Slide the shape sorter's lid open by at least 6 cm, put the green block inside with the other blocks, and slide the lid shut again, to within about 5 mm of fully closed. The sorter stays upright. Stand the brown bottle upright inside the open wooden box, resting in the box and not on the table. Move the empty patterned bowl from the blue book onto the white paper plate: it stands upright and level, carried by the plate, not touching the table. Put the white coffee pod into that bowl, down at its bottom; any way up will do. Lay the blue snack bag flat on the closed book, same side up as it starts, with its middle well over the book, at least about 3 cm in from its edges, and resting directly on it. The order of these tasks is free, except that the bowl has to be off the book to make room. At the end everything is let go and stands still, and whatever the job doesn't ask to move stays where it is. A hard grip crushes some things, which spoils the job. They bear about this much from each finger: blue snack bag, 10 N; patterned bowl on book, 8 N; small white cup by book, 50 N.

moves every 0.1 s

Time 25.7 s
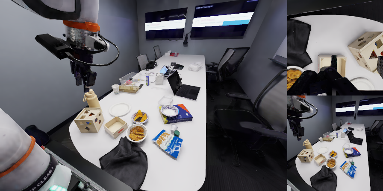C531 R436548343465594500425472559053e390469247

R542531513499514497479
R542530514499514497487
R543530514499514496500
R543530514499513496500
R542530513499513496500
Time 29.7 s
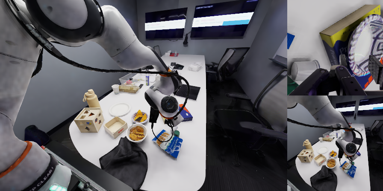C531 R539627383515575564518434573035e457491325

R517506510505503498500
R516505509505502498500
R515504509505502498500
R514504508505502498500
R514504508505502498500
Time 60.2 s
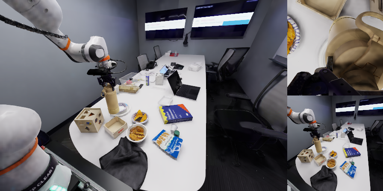C531 R434588412498600497403499523067e411464313

R512486451503494498490
R511486451503494498490
R511487451503493497490
R512488451503493497490
R512492453503493497490
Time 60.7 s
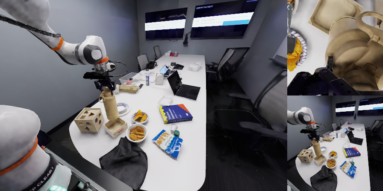C531 R437588394498600497401498516067e412460299

R512495456504493498490
R511501466504493498490
R510505475504494498490
R509502487503496497490
R508497496503497497490
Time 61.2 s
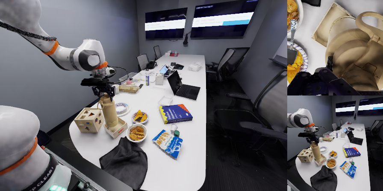C531 R438592382497600497401497510067e412459290

R509501503503498497490
R509507506503499497490
R510515507503499497490
R510523508502499497490
R509526508501499497490
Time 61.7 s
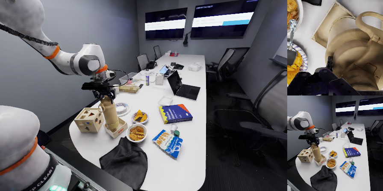C531 R438597382498600499400498509067e413459293

R508525508
R507521508
R506516508
R505511509
R504508509
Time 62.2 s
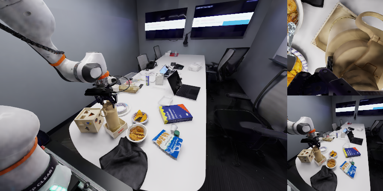C531 R439605381499600498400500508067e413460300

R504507508
R503506508
R502507507
R502505508
R502502508
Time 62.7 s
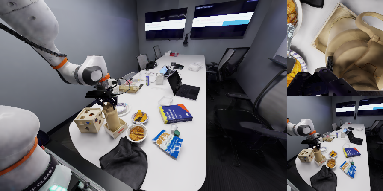C531 R439608381499600498400500508067e413461303

R502499509
R502499508
R502499508
R502499508
R502499508
R502499506
R501498505
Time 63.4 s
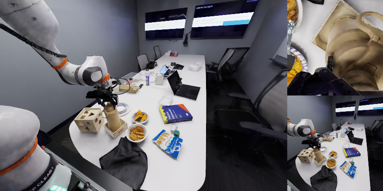C531 R440608382500600500400500508067e413461304

R501498504
R501499503
hold
hold
hold
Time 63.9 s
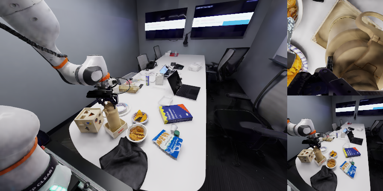C531 R440608384500600500400500508067e413461304

hold
hold
hold
hold
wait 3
R500499499500500500520
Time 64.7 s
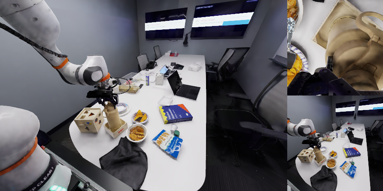C531 R440608383500600500400500508067e413461304

R500499499500500500520
R500499499500500500520
R499499498500500500514
R499501496499500501506
R498501495
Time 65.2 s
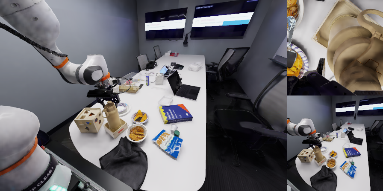C531 R440608384500600500400500508087e413461304

R499501496
R499501497
R499500498
hold
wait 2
R498488497
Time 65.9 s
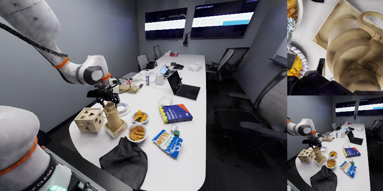C531 R440608383500600500400500508087e413461303

R498476495
R498462496
R500453497
R501452498501495498500
R502455498500491497500
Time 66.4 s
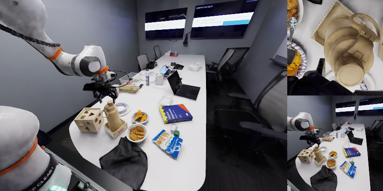C531 R438595382497600500400497505087e412459292

R498466499500487496500
R495475500499484496500
R490485500499482496500
R485491501498481496500
R481497501499481497500
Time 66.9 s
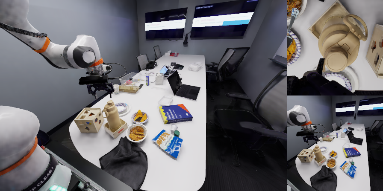C531 R434587381499600499401499486087e411459283

R477500500499481497500
R475503499499481497500
R474505498499481496500
R472507498499481496500
R471508499499480496500
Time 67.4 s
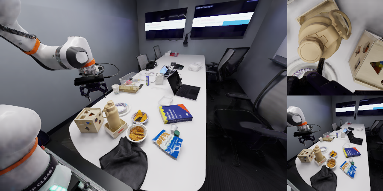C531 R424588381501600497407500463087e410459283

R470509499500480497500
R470510500500481497500
R470511501501481497500
R470512503501481497500
R469513504502480497500
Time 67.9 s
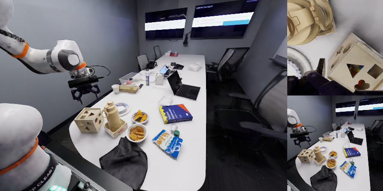C531 R411591379502600495418499442087e409459283

R469514504502480497500
R469516505501481497500
R469517505501481497500
R469518507501481497500
R469519507501480497500
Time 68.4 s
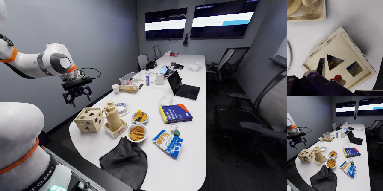C531 R399594377504600496434500425087e408459285

R470520507501480497500
R471521507501480498500
R473523507501481498500
R474524507501481498500
R476526508501480498500
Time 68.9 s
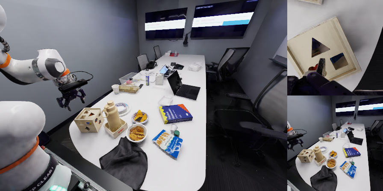C531 R389599377506600496453500412087e406459291

R477528508501480498500
R479530508501480498500
R481532508501480498500
R484534509501480498500
R486537509500480498500
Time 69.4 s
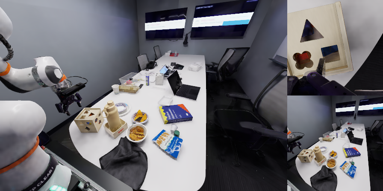C531 R383607376509600497476500403087e403460299

R490539509500482498500
R492539510501485499500
R493536511501487499500
R494528511501491500500
R495524511501493500500
